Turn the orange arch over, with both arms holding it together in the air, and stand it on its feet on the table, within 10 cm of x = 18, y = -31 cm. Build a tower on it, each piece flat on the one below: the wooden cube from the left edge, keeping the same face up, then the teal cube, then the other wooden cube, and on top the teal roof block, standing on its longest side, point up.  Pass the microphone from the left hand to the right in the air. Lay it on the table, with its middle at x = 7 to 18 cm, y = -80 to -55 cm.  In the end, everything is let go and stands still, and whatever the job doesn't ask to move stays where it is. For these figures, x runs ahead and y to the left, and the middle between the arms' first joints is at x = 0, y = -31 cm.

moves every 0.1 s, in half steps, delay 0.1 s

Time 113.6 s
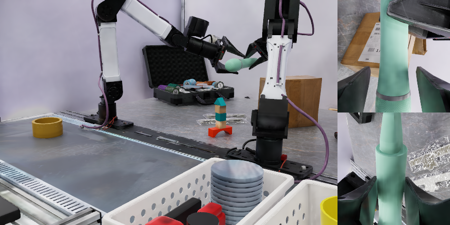C513 R574534597461569561557570458033 L566533581594531514534409475060

R510478478 L443480491
R514470468 L415472486
R515470471 L427474490
R509464451502490494490 L446488502507502507500
R499464430501478484490 L462514510513508516500
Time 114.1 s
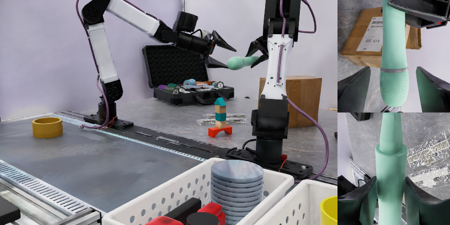C513 R576531594462570561559569458033 L555525580595527515530408474060

R490470428500476483490 L469534510513510521500
R488482414499470480490 L464526510518512520500
R491500407497468476490 L462512506520516516500
R494520416492472480490 L466504504520514513500
R496530413490472479490 L467502506520516513500
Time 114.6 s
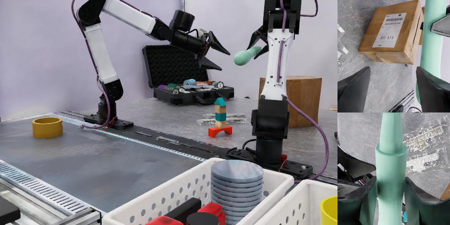C513 R574524580461572557574562472033 L550530582592536514539415465060

R500534411490470476490 L467500506522518515500
R500538418490474479490 L471496507521516512500
R501538413491472477490 L472488510522516510500
R501538409492468476490 L473480508523518508500
R503542417490472479490 L476476508522516507500
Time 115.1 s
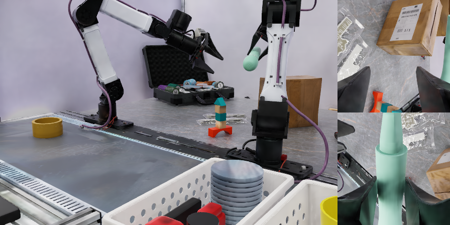C513 R573525566463578551585550486033 L544533584589543512544423453060

R502546415491470477490 L474478509523516508500
R502550412490468476490 L471480507523518508500
R501554416488472478490 L473482508522516507500
R502552415490470479490 L472482510522516510500
R502558412490468479490 L472482510522518510500
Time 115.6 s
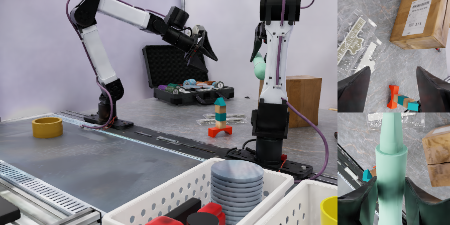C513 R572529551466583544593537502033 L539534586587548511545432442060

R500560418489470481490 L474480509520516509500
R501562416488468478490 L472482510522516507500
R503564417488468478490 L469484506522518510500
R502568419487468479490 L471482507520518509500
R502570419489468481490 L473480508522518507500
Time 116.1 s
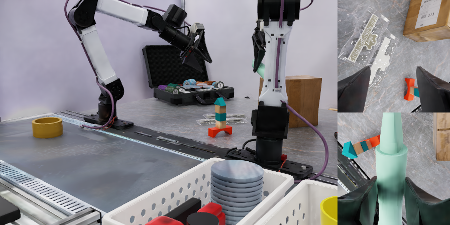C513 R572536536470588537595525519033 L535534589584554510545443431060

R502574422490466479490 L472482510522516507500
R501574423489468481490 L471484507520516509500
R501576423490466479490 L471480507520516509500
R501578423489466481490 L472480510520516509500
R499582422489464481490 L470482509520516509500
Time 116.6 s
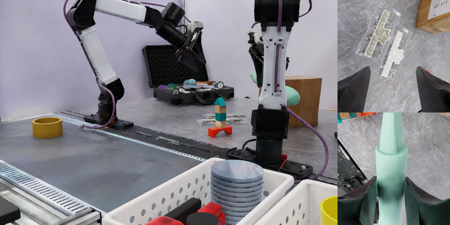C513 R571545521475592531592513536033 L530535591581558510543454422060

R499584422487464479490 L470482509520516509500
R500586425486464481490 L471482507520518509500
R500588425486464481490 L470482509520518509500
R501570445487474487490 L479482505515514506500
R501570448487476487490 L474484506519516508500
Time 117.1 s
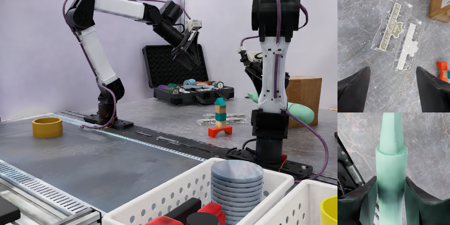C513 R571557508480595525585504553033 L525535593577562511540466415060

R502572451488476489490 L468484508522518510500
R500578447486478488490 L462482513525518512500
R500574447485478490490 L457482517529520515500
R500556461486484493490 L456484519530520516500
R501546469486488495490 L455488520532520517500
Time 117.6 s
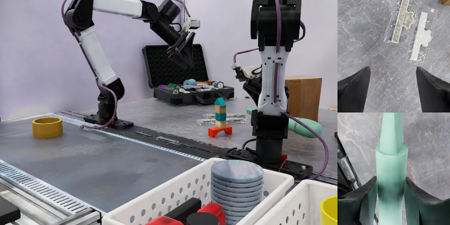C513 R571565501484596523578498562033 L519535595574567512533480408060

R498554477485492497490 L460490516527516513500
R497564479487494498490 L467488514521512512500
R495570479486496500490 L476486510516510508500
R495564482486498500490 L482486509513508506500
R496556488487498501490 L484484509511506505500
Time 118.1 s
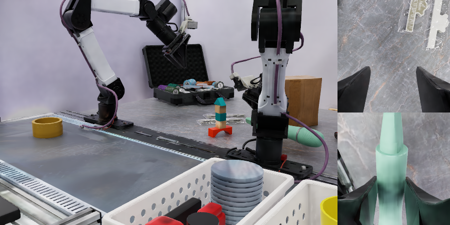C513 R571572501485596523576497565033 L514536597570570514526493404060

R496552485487498501490 L487484508509504504500
R495550482487500501490 L488482507508502503500
R495548479484500502490 L490480508507502500500
R495546479484500502490 L490480508507502500500
R494546477484500502490 L490480508507502500500
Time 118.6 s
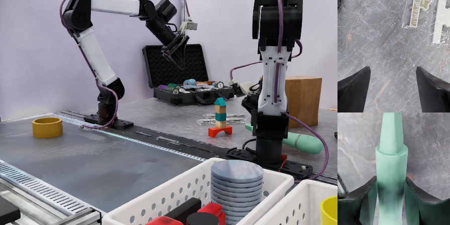C513 R571576502485596524576496565033 L513537598569571515524497403060

R494542474484500502490 L491480506
R494536474484500502490 L492482504
R494530474483500503490 L495482504
R495530472482502502490 L495480504
R494530469482502502490 L495480504
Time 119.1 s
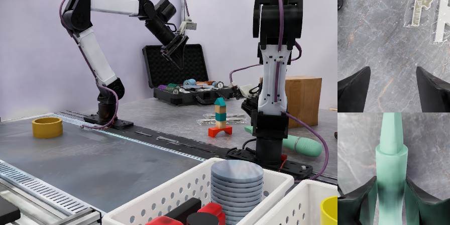C513 R571577503485596524575495565033 L512536598568572515523499403060

R494528469482502502490 L496482502
R495524472484500502490 L497490501
R496514481490502500490
R498508489
R497504493
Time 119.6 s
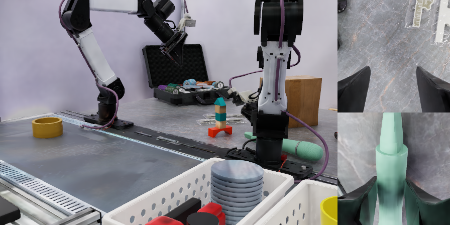C513 R571581500485597518575499566033 L512534598569571516523500403060

R496502495
R497500498
hold
hold
hold
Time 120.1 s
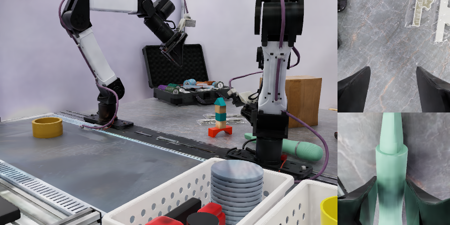C513 R571581499485597517576500565033 L512534598569571516523500403060

R498500499499500502522
R498498499499498502522
R498498499499498502521
hold
R499496502
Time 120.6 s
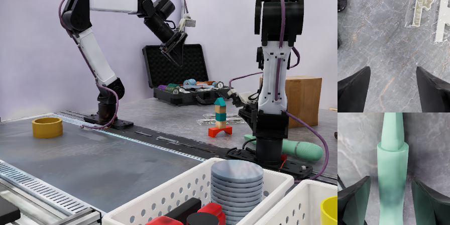C513 R570581499485598516576501565053 L512534598569571516523500403060

R501496503
R502452501
R506408499
R505366503
R503348499
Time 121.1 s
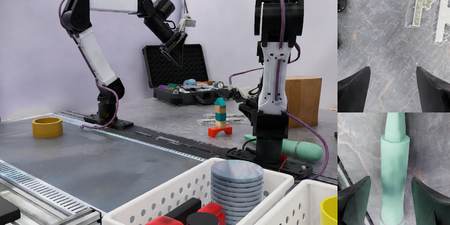C513 R571571500486597518576499565053 L512534598569571516523500403060

R498398484
R494450474492498504500
R493490471491500503500
R498498482
R500496493
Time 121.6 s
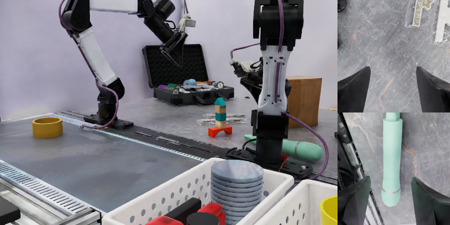C513 R571559499485597516576501566053 L512534598569571516523500403060

R501496498
R503496499
R503498502
hold
hold
